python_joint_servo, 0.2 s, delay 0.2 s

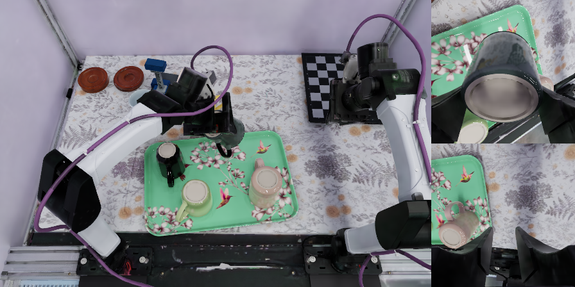R joints 2 81 89 -70 -6 4, 297 -276 252, 48 12 -87, 2 -99 -13, 33. L joints -37 94 81 -38 10 -32, 309 19 191, 40 -51 -76, -24 -86 45, 86. Camera -182 7 948, 51 2 -86, 0 -100 -3
right.servo_j([0.026, 1.414, 1.558, -1.215, -0.108, 0.067])
right.gripper.move(0.033)
left.servo_j([-0.639, 1.635, 1.414, -0.655, 0.175, -0.558])
left.gripper.move(0.086)

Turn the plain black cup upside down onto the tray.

right.servo_j([0.034, 1.409, 1.496, -1.157, 0.008, 0.033])
left.servo_j([-0.716, 1.895, 1.668, -1.020, -0.038, -0.468])
left.gripper.move(0.045)
